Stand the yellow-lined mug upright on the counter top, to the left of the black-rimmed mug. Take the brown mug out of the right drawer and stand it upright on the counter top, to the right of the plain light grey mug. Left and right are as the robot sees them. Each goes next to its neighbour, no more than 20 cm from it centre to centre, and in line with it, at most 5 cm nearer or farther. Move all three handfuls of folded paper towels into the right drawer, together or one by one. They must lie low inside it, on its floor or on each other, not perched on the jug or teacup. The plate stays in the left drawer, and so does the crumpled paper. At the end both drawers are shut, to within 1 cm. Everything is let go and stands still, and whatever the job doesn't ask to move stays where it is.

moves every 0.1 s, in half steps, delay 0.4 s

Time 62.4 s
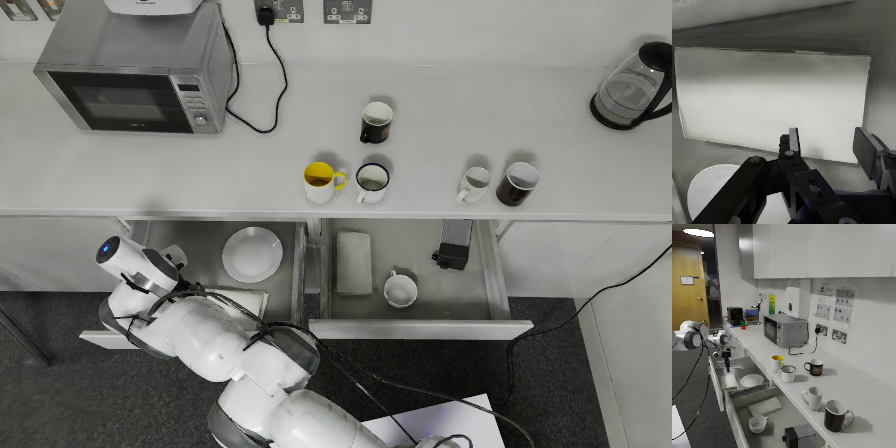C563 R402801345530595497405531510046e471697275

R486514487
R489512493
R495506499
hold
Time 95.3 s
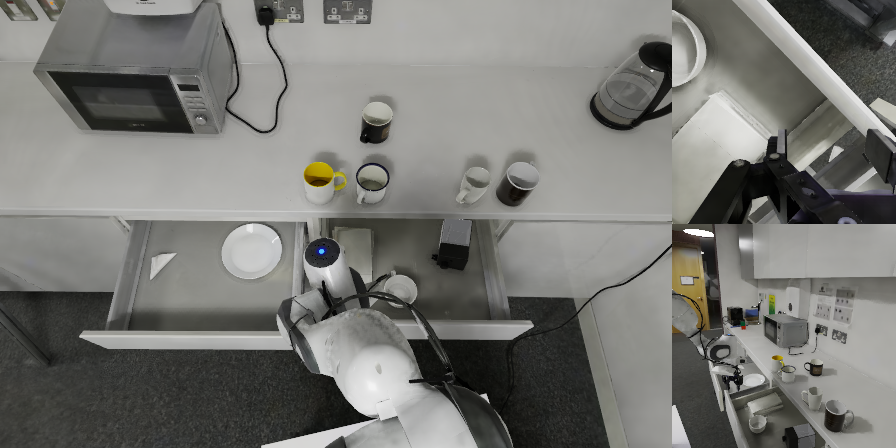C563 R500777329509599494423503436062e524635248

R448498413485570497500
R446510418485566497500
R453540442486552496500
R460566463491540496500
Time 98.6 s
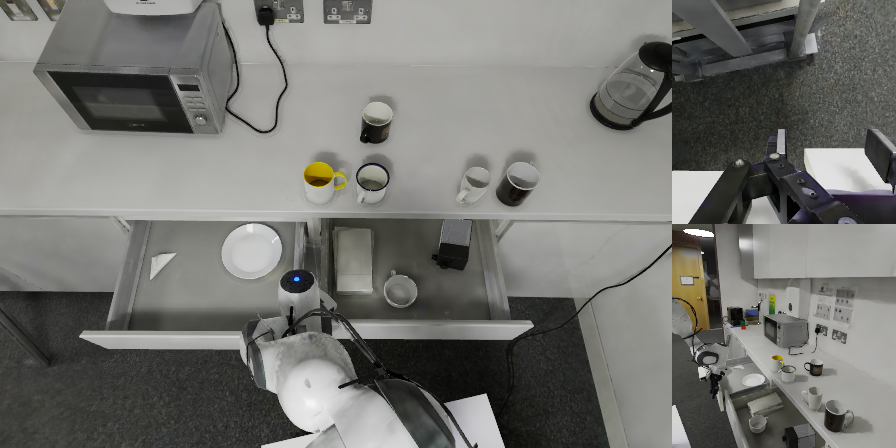C563 R481790306500597474400499500062e508639249

R501508538503500498500
R501508546505502497500
R502508552508502498500
R500508553510502497500
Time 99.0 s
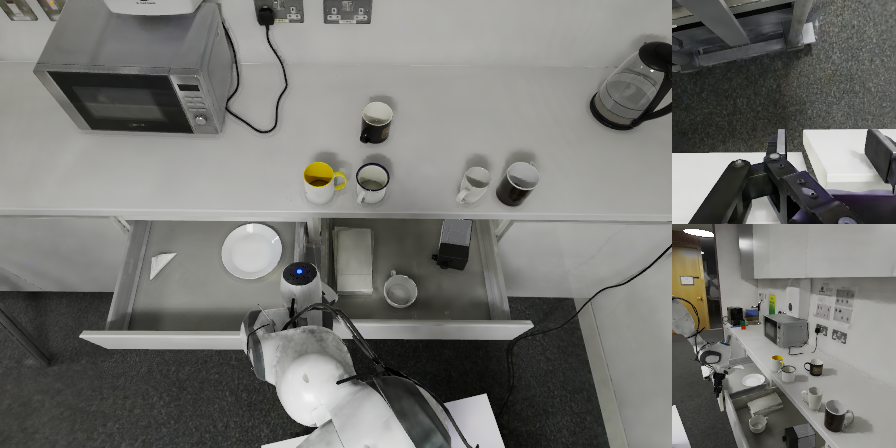C563 R482790310499597476400499500062e507640250

R500510553510502497500
R501510557512502498500
R500510560513502499500
R501512590522502501500
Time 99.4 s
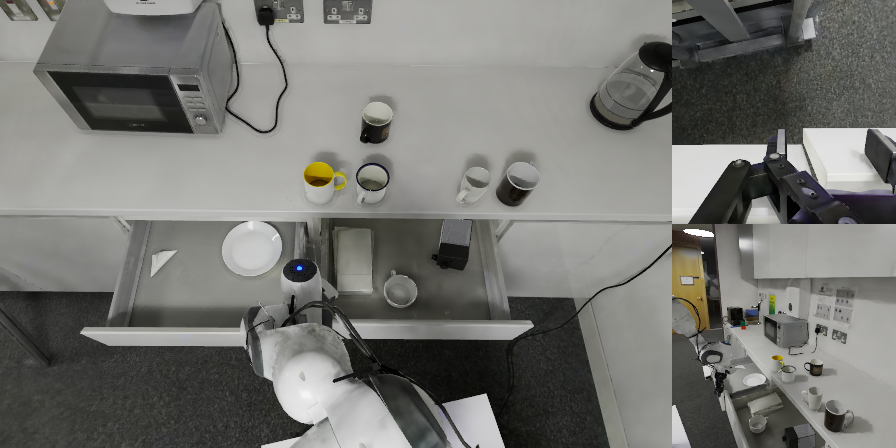C563 R482790314499598478400499500062e506640250

R499512616529502502500
R500512645537502504500
R502512676544502505500
R502512697549502504500
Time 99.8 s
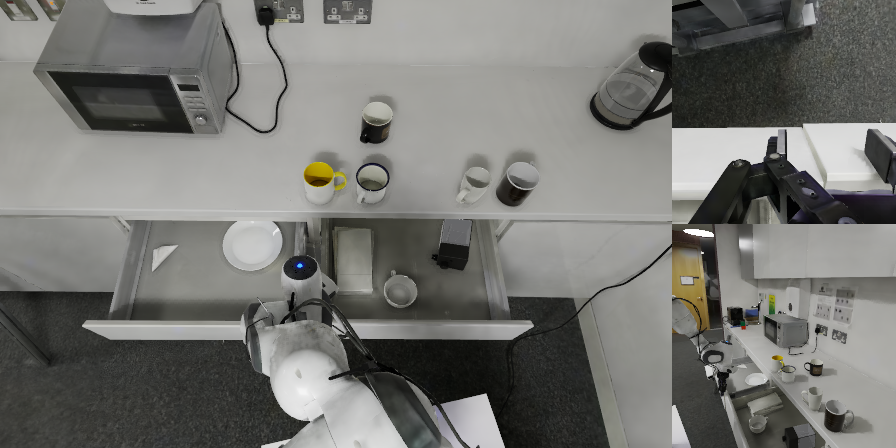C563 R482790319498599483400498500062e505641252

R503510706550502503500
R504510708550504506500
R503510706548504507500
R504510703547506510500
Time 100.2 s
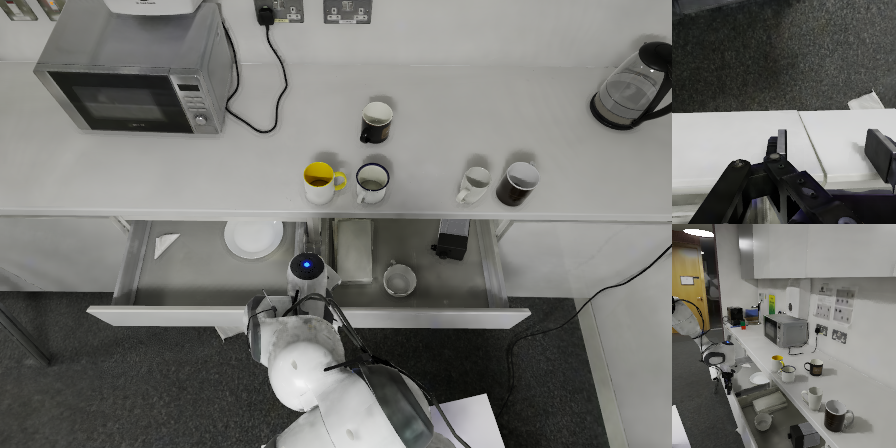C563 R481791333493600498400493501062e503644255

R502512700546506513500
R501512695546508515500
R502514692542508517500
R501514675537508516500
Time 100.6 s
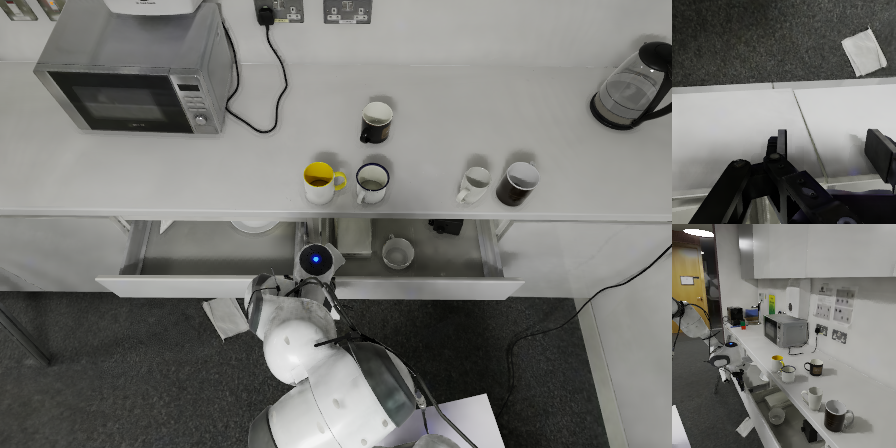C563 R481791357488597520401487501062e501650265

R499514660533508513500
R499514627523506508500
R498516600515506505500
R495516576508504502500
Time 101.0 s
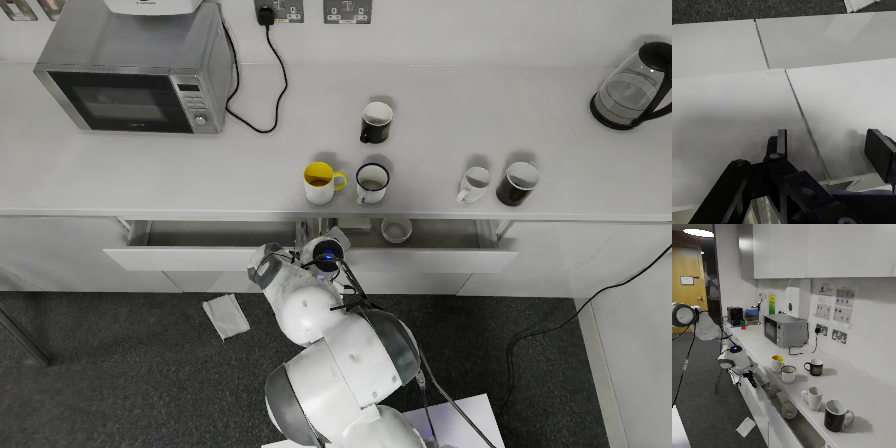C563 R482791379480590539402479500062e505657278

R491514561505504501500
R490514552
R489514550
R490514543
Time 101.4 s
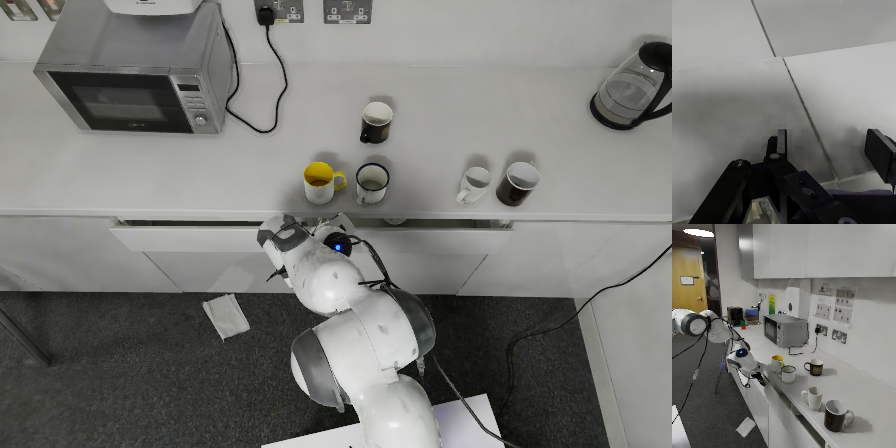C563 R483791393478585547403475500062e511663287

R489514536
R490514531
R490514527
R489514525
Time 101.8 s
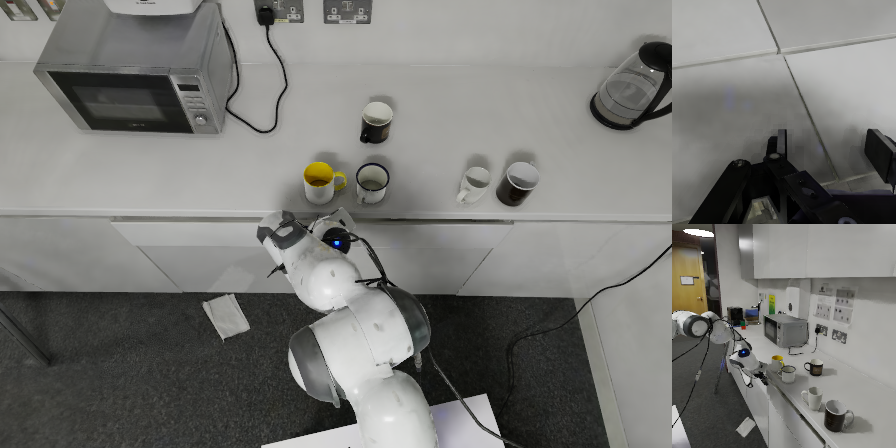C563 R483791396479585549403476500062e510665288

R490514522
R489514520
R489514518
R490512515
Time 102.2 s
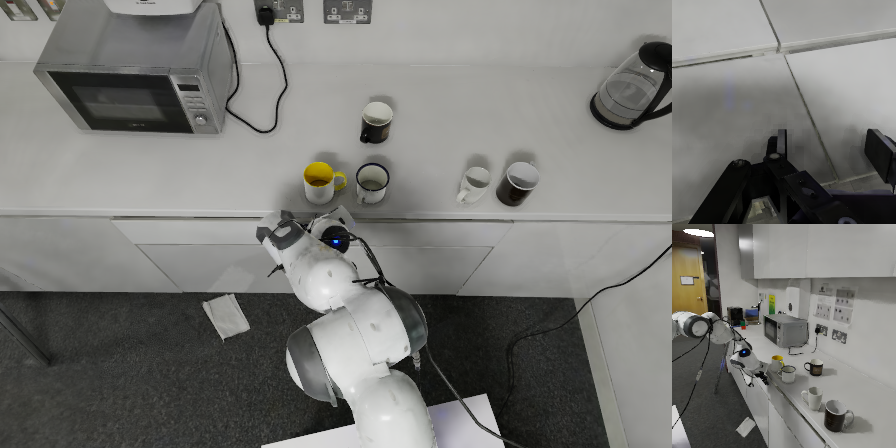C563 R483791397479585549403476501062e509666289

R493506511
R497500511
R500494512
R500492512
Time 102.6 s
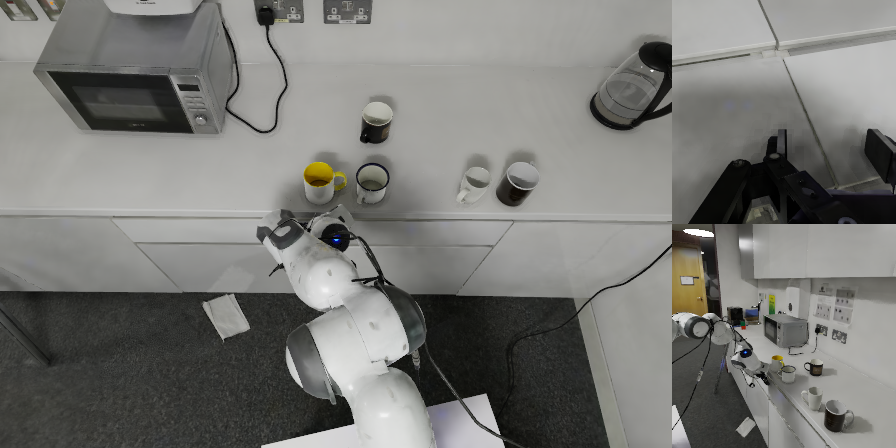C563 R482793399478585548403475500063e509667290

R500492512
R500492512
R500492512
R500492512
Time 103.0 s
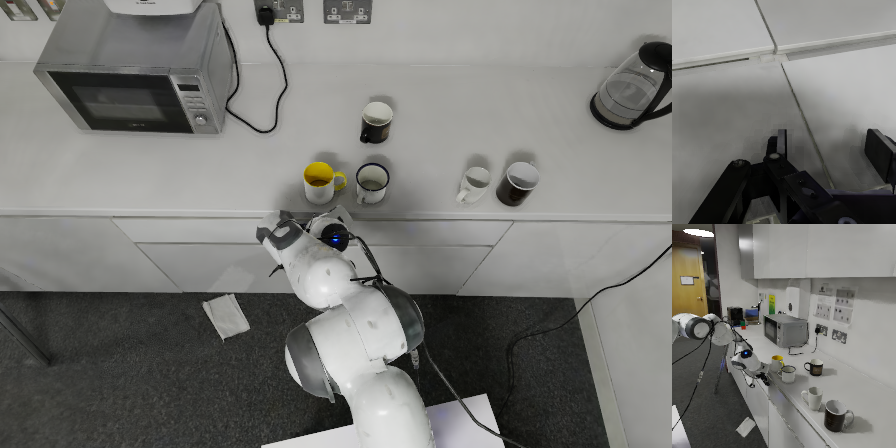C563 R482794399478585548403475500063e508668290

R500492512
R500492512
R500482488503502501525
R500470463503502501525
R500456431502502499523
R500444396500500500514
R504438366499498498505
R509434347
R515438353497494495500
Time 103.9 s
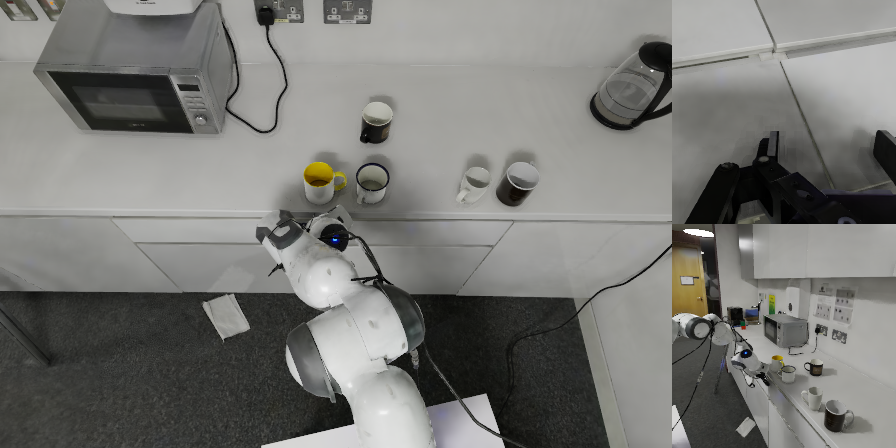C563 R481793399479584549403475501082e510666289

R515442362497494495500
R511458390497492495500
R506474414498492497500
R508490433496494498500
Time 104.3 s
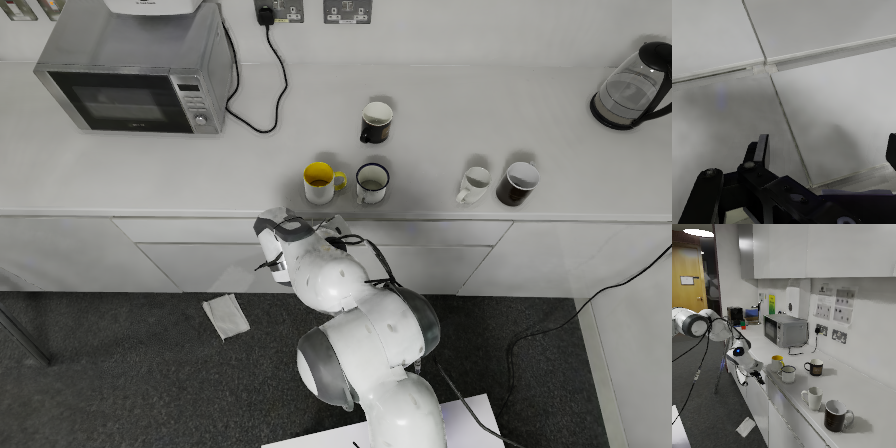C563 R480786386478584550404473503088e513660285

R512498445496494498500
R511500450496494500500
R509498451496496500500
R509496456
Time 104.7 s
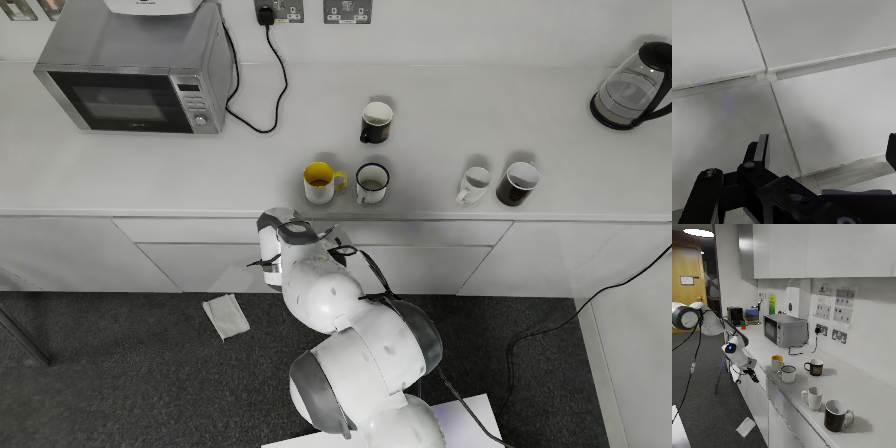C563 R480781379479584551403475502088e511654278

R509496463
R506500474
R502504483
R499506494
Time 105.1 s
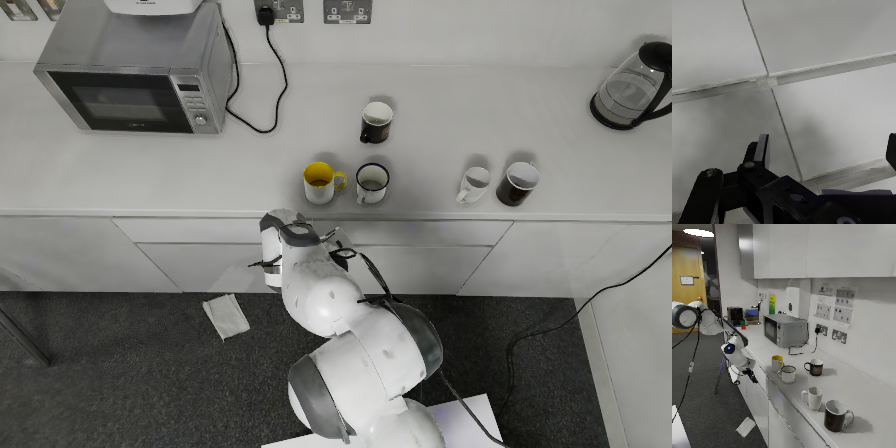C563 R481781376478584550403474501088e512652276

R497506499
R498504504
R499504505
R500504507
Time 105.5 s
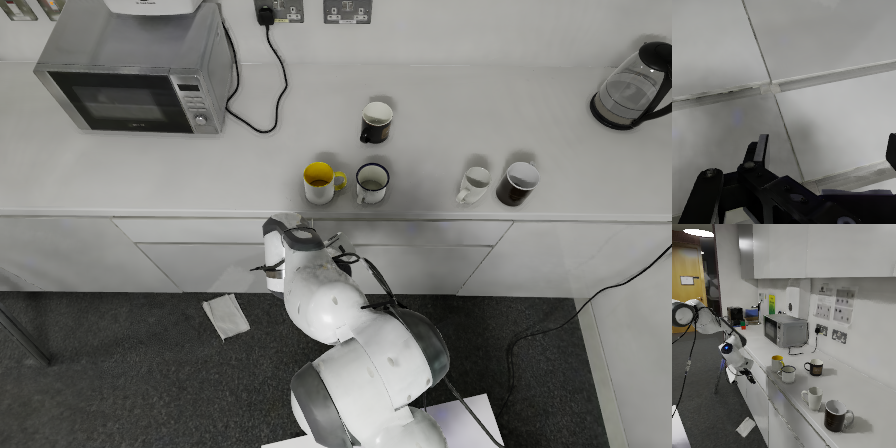C563 R482780372478585549403475501088e512650274

R500504507
R500504507
R500504507
R500504507
R500504507
R501504506
R500502504
R502502503
hold
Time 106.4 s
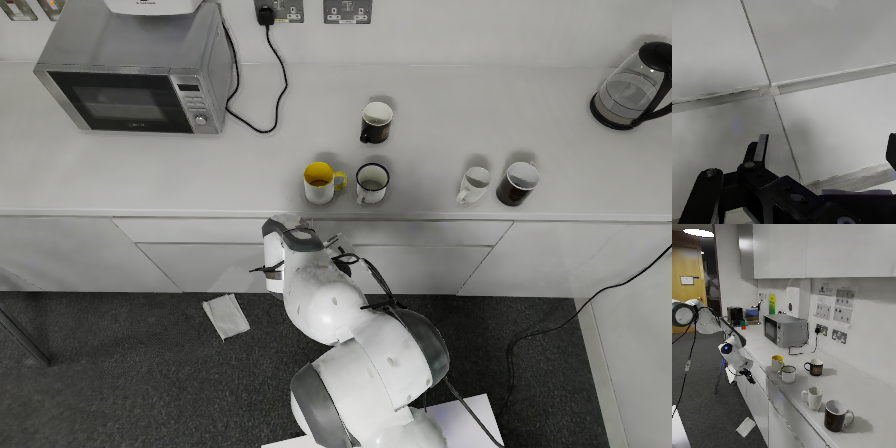C563 R481780372478585548403474500088e512650274

hold
hold
hold
hold
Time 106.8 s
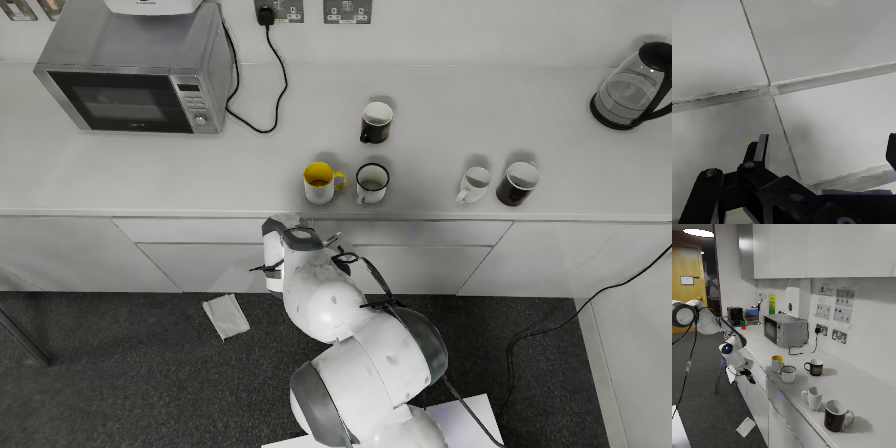C563 R481781373478585548403474500088e512651275

hold
hold
hold
hold
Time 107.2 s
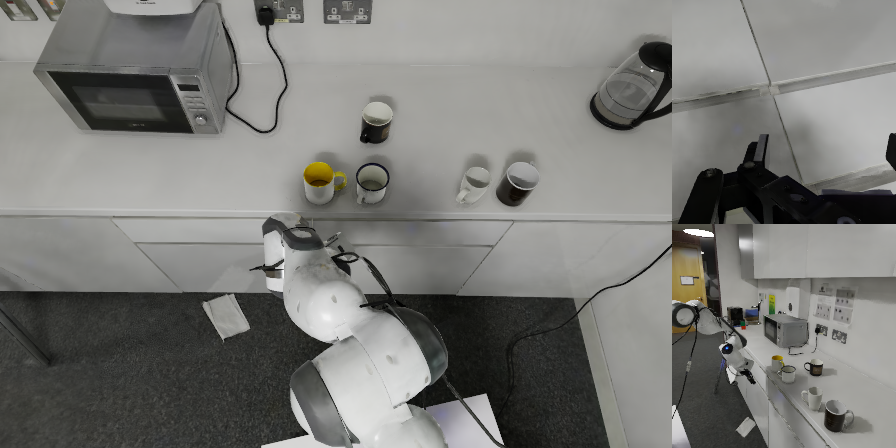C563 R481781373478585549403474501088e512651275

hold
hold
hold
hold
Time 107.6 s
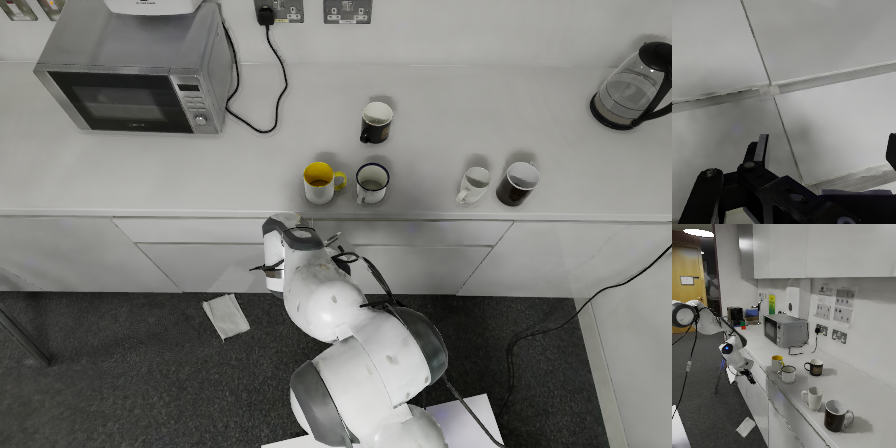C563 R482781373478585549403474501088e512651275

hold
hold
hold
hold
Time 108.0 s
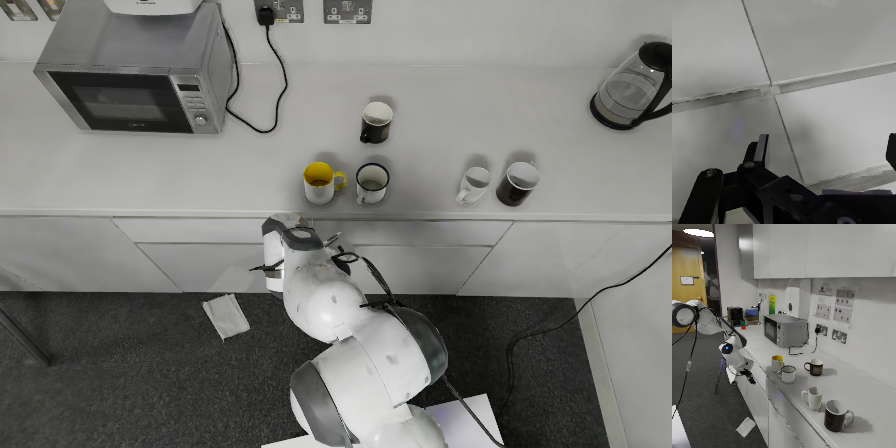C563 R482781373478585549403475501088e512651275

done
